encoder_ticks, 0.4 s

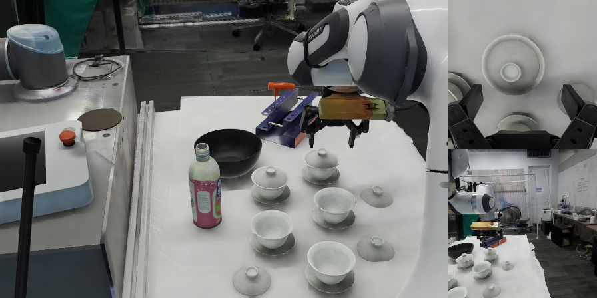R joints -2 32 4 -93 -1 131 -1, 709 27 105, 8 4 -100, 5 -100 -4, 85. Camera -253 203 732, 83 6 -55, 5 -100 -4
2031,2417,2089,987,2037,3539,2039,85

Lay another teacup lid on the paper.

2061,2449,2076,1031,2012,3521,2077,85
